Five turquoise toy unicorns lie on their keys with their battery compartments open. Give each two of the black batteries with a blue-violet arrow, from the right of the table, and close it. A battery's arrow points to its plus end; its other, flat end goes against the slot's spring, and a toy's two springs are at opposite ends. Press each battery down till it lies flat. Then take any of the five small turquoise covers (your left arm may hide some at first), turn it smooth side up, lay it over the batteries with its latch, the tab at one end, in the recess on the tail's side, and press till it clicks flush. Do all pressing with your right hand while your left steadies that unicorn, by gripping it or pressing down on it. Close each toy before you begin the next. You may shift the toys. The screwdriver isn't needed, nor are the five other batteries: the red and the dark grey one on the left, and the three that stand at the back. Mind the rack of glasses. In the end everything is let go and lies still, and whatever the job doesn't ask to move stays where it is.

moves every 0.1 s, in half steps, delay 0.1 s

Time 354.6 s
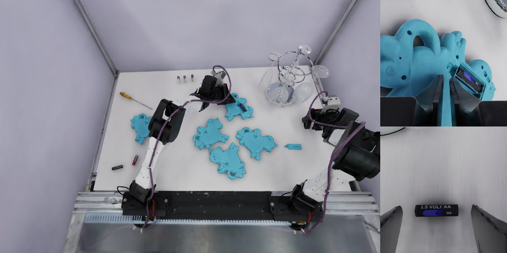C561 R630721383495547588600500505070 L542721413578544544562434456008

R500496502 L479578475481500517500
L479578475483500517500
L479578475483500517500
L479578475481500517500
L479578475481500517500
L479578475483500517500
L479578475483500517500
L479578475481500517500
L479578475481500517500
L479578475481500517500
L479578475481500517500
R500508508 L479578475483500517500
R499518512502498500500 L479578475483500517500
R499528512 L479578475481500517500
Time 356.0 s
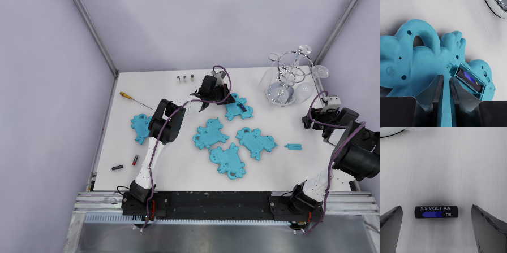C561 R630720383495547588600500505070 L542721413578544544562434456008

R498534508 L479578475481500517500
R498528506 L479578475483500517500
R498520506 L479578475481500517500
R496518504 L479578475483500517500
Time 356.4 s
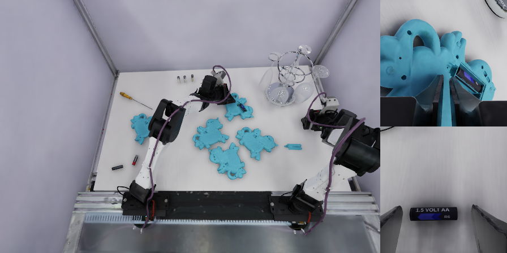C561 R631724384495547588600501505070 L542721413578544544562434456008

R494520500 L479578475481500517500
R492516498 L479578477483500517500
R492514496 L479578475481500517500
R490514496 L479578475481500517500
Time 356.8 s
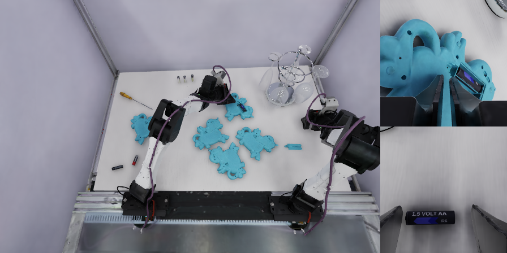C561 R632725385495546589600500505070 L542721413578544544562434456008

R490516494 L479578475483500517500
R490516494 L479578475481500517500
R490516492 L479578475481500517500
R490516492 L479578475481500517500
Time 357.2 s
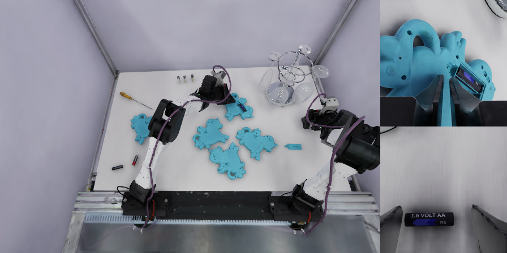C561 R632725385496545589600499505070 L542721413578544544562434456008

R490514492 L479578475483500517500
R492510494 L479578475481500517500
R494504496 L479578475481500517500
L479578475483500517500
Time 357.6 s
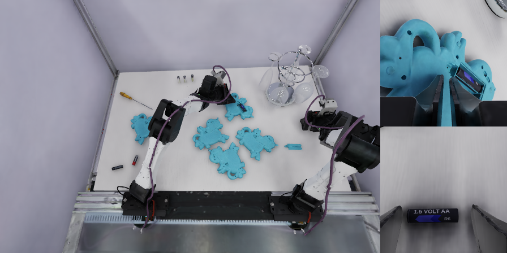C561 R631727384495546589600500505070 L542721413578544544562434456008

L479578475483500517500
L479578475481500517500
L479578475481500517500
R498498500500500500460 L479578475481500517500
R498498500500500500460 L479578477483500517500
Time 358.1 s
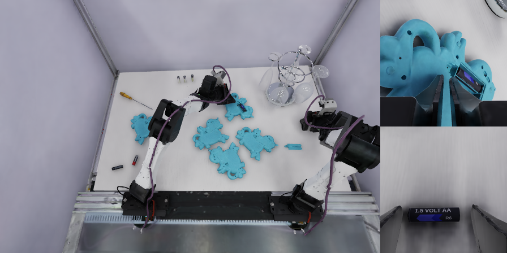C561 R631727384495546589600500506064 L542721413578544544562434456008

R500498500500500500460 L479578475483500517500
R500498500500500500460 L479578475481500517500
R500498500500500500460 L479578475481500517500
R502498500500500500460 L479578475481500517500
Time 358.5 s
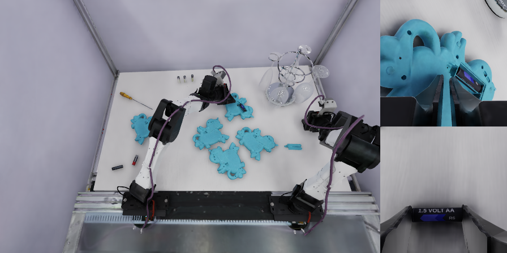C561 R630727384495546589600501506050 L542721413578544544562434456007

R504482490492508504490 L479578475483500517500
R505466480486514509490 L479578475481500517500
R510440463478544507490 L479578475481500517500
R518420455474570503490 L479578475481500517500
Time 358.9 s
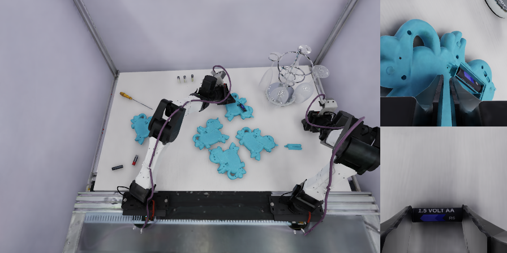C561 R630725382496549587600503503050 L542721413578544544562434456007

R507426434480592497490 L479578475481500517500
R495452406486606497490 L479578475481500517500
R489484392494606496490 L479578475481500517500
R489496392504602496490 L479578475483500517500
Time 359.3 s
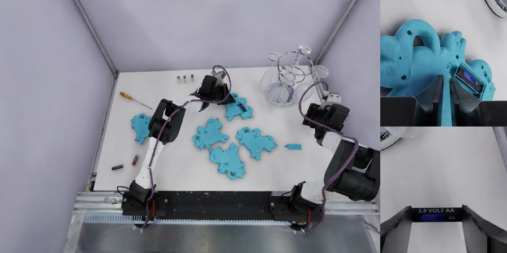C561 R624711376523551583596502472050 L542721413578544544562434456007

R499504432512588491490 L479578475481500517500
R504512464519576489490 L479578475481500517500
R515540479511556489490 L479578475483500517500
R519560483506542490490 L479578475483500517500
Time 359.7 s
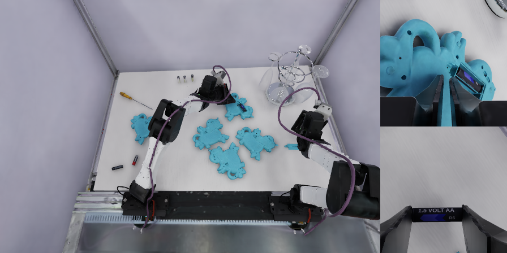C561 R616714367547550573583502445050 L542721413578544544562434456007

R525540487504530492490 L479578475481500517500
R526508497508522492490 L479578475481500517500
R524480507514518491490 L479578475481500517500
R522476507512514491490 L479578475483500517500
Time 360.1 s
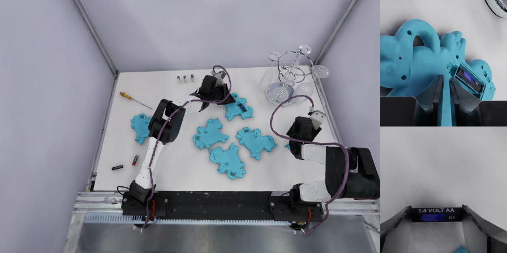C561 R616723365554551567578500437050 L542721413578544544562434456007

R520484501508512492490 L479578475483500517500
R518488499504512492490 L479578475483500517500
R516490497504510494490 L479578475481500517500
R512496497502508496490 L479578475481500517500
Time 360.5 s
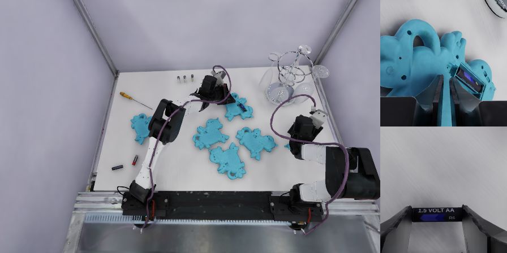C561 R618721366558547567575501434050 L542721413578544544562434456007

R508498498 L479578475481500517500
L479578475483500517500
L479578475481500517500
L479578475481500517500
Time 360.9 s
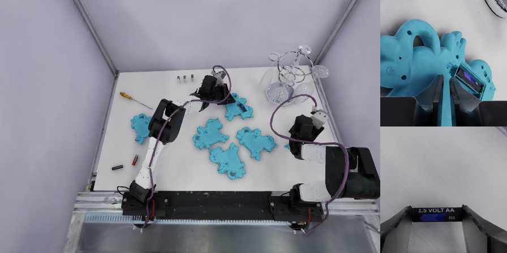C561 R619720365560545565573500432050 L542721413578544544562434456007

L479578475483500517500
R498512500 L479578475483500517500
R498520500496498500490 L479578475481500517500
R498528498 L479578475481500517500
R498530498 L479578475483500517500
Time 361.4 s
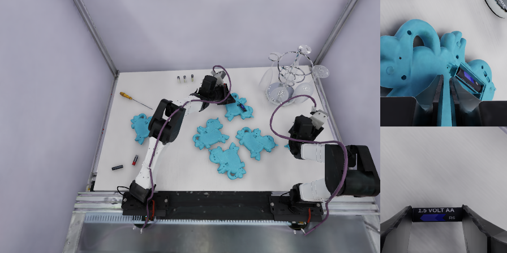C561 R619722365560546565573500432050 L542721413578544544562434456007

R498524500 L479578475483500517500
R498520502 L479578475481500517500
R498510504 L479578475481500517500
R498506504 L479578475481498517500
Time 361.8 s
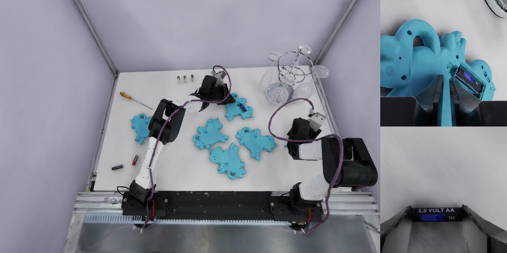C561 R619727365560548564573498432050 L542721413578544544562434456007

R498504504 L479578475481500517500
R498502504 L479578475481500517500
R498502500502498500521 L479578475483500517500
R498500498500498500521 L479578475481500517500
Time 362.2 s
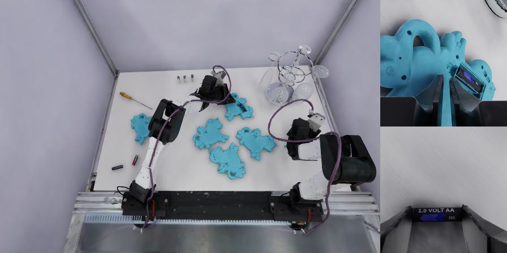C561 R619727365560546565573499432050 L542721413578544544562434456007

R498488498500498500520 L479578475481500517500
R498478498 L479578475483500517500
R498460498 L479578475481500517500
R498446498 L479578475481500517500
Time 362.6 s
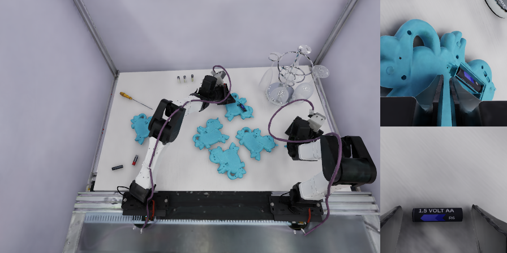C561 R619726365561546565573500432070 L542721413578544544562434456007

R498460500 L479578475481500517500
R498476502 L479578475481500517500
R498494502492498500500 L479578475483500517500
R498498500492498500500 L479578475481500517500
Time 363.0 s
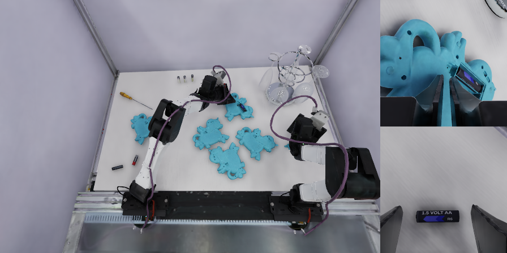C561 R619720365561545566573501432070 L542721413578544544562434456007

R498494504 L479578475481498517500
R498490508 L479578475483500517500
R498488508 L479578475481500517500
R498490506 L479578475481500517500
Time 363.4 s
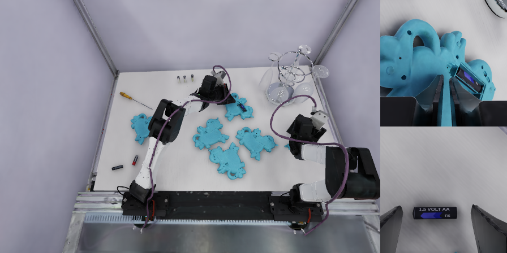C561 R619721365560547564573499432070 L542721413578544544562434456007

R498494504 L479578475481500517500
R498498502 L479578475481500517500
L479578475481500517500
L479578475481500517500
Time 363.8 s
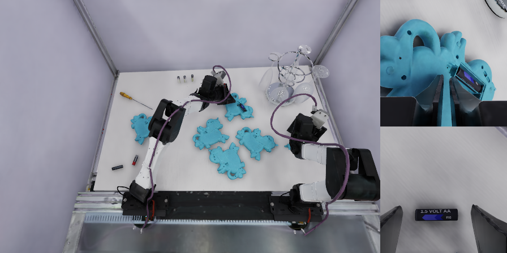C561 R619720365560547565573499432070 L542721413578544544562434456007

L479578475481500517500
R492500490495504516500 L485548483487500511500
R487502477488510533500 L491518488492500506500
R485500471487526557500 L498490496498500502500
R486506465488542575500 L502460504504502498500
R492522458484558587466 L500440506516502501500
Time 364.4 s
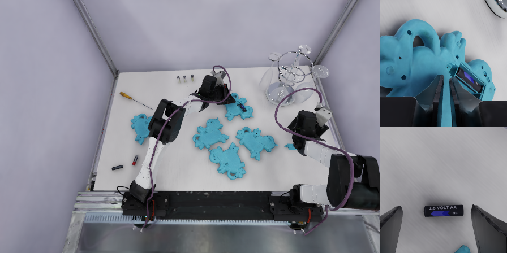C561 R618716366557554562570509429070 L542721413578544544562434456007

R490532452481566593466 L498420510526500507500
R488538451481574595476 L494394498559500515500
R486542451479580595500 L491370484585500524500
R484546451477590593500 L492368454605500527500
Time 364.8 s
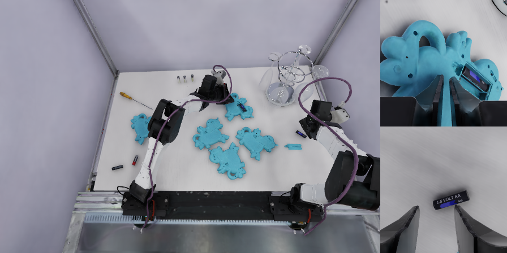C561 R620713364547576546538530412036 L540720412575546548566443452007

R482542455474596589500 L505366440617502526500
R480540459472604585500 L509398443607502523500
R480540461470608582500 L506430458595498517500
R482538465470604574500 L501462482569496509500
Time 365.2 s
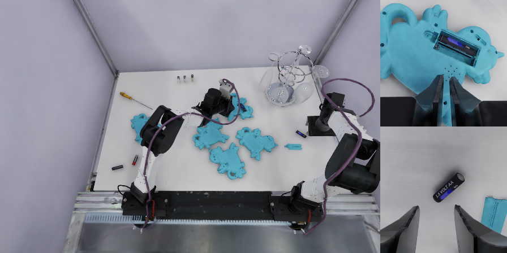C561 R621716363528593523486528405036 L540716397571539559569479431007

R484534469469600566500 L498486494548496504500
R487534475474578549500 L501466512536496494500
R489534479478558537500 L505458518528496491500
R489530477481536525500 L505460514520498491500
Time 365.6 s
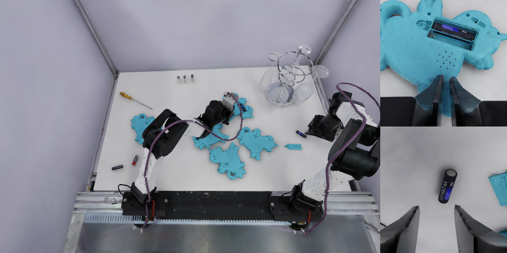C561 R622719363508599508443511419036 L539719394569533565569498428007

R489522477485522519500 L505462512514498491500
R489516479487514513500 L504464510512498491500
R491514478489510511500 L504466508510498492500
R491514478489508511500 L504468506510498492500
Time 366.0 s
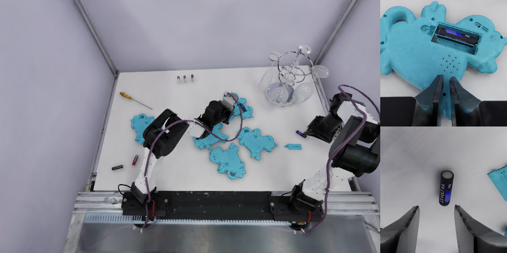C561 R622721363504600505435506424036 L539718395568530566570500428007

R491516478489506511500 L502472504508500492500
R493514480490506508500 L502480502506500494500
R495510484492504506500 L502484500
R496504492 L502486500
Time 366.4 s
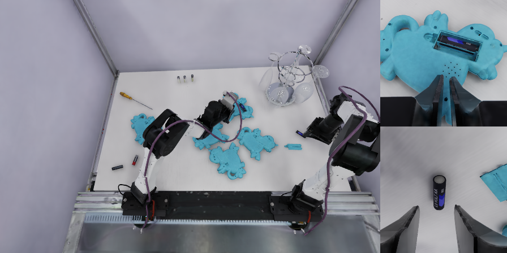C561 R621722361500600502433501426036 L540716396569526568570500429007

R498502494 L500490500
L500492500
L500492498
L502494498
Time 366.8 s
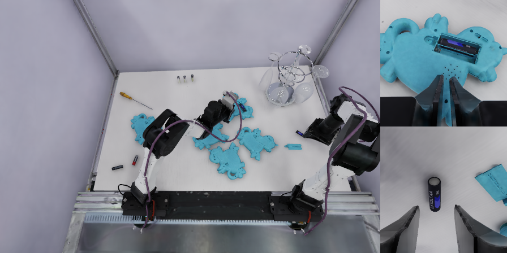C561 R620722360499600500432499426036 L540716396569525568570500429007

L500494498
L500494500
L500494500
hold
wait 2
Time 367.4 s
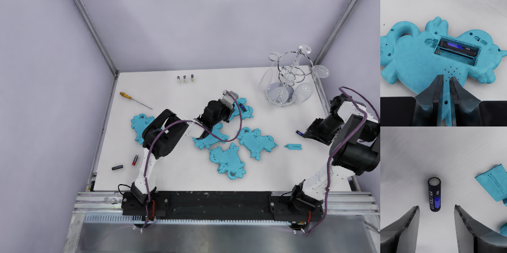C561 R620722360499600500432499426036 L540714396569524568570500429007

L500504500
L500504500
L500504500
L500504500
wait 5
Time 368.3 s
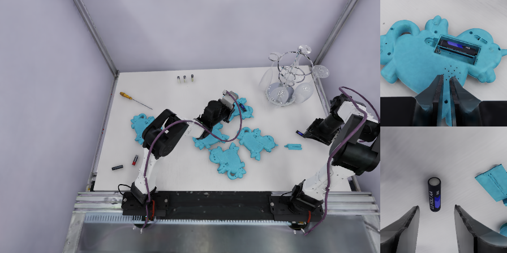C561 R620722360499600500432499426036 L540715396569525568570500429007

hold
R502512502 L502514500498500502500
R504522504500502498500 L502526500496502504500
R504532504 L502534498494502506500
R502538502 L502542498494502506500
R500536498 L496562492489500511500
R500532498 L489582487483500515500
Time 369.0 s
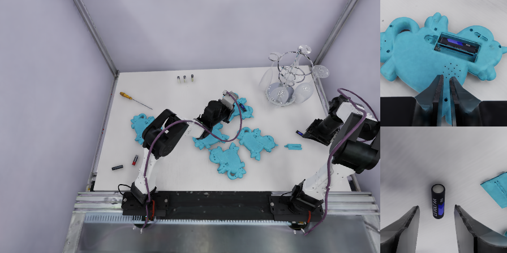C561 R621726361499600500432500426036 L539716396569526568570500429007

R502524498 L483600481479500521500
R500522498 L477610475475500523500
R500516496 L481590479481500519500
R500514494 L483580481483500517500
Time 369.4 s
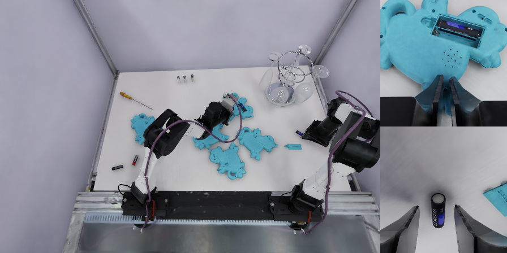C561 R621728361499600501432500426036 L538721395568532566570500429008

R500512494 L483580481483500517500
R498510494 L483580481483500517500
R498510492 L483580481483502517500
R498510492 L483580481483502517500
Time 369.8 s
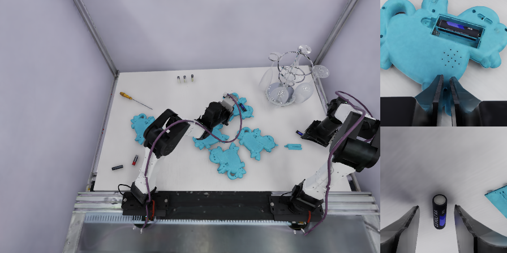C561 R621729361499600501432500426036 L538721395568532566570500429008

R498510492 L483580481483500517500
R500506496 L483578479483500517500
L483576479483500517500
L483576479483500517500
